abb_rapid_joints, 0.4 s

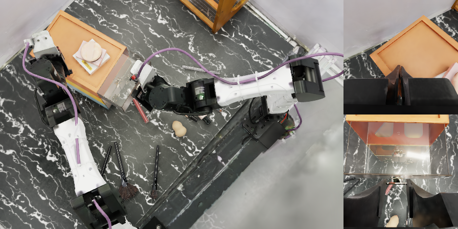R joints 52 86 64 -14 32 20, 321 -31 191, 85 21 -49, 24 -97 1, 39. L joints -20 117 106 -12 6 2, 558 82 237, 82 -42 -39, -45 -89 0, 0. Camera 46 119 1264, 14 -15 -98, -71 -70 0
T_ROB_R: MoveAbsJ [51.7,85.7,64.3,-13.9,31.8,20.4], vmax, fine, tool0;
T_ROB_R: g_MoveTo 39.3;
T_ROB_L: MoveAbsJ [-20.1,116.9,105.8,-12.2,6.1,2.3], vmax, fine, tool0;
T_ROB_L: g_MoveTo 0.0;

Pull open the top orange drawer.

T_ROB_R: MoveAbsJ [61.5,73.6,55.4,-21.8,39.8,28.1], vmax, fine, tool0;
T_ROB_R: g_MoveTo 24.2;
T_ROB_L: MoveAbsJ [-20.2,117.8,105.0,-15.9,5.8,2.3], vmax, fine, tool0;
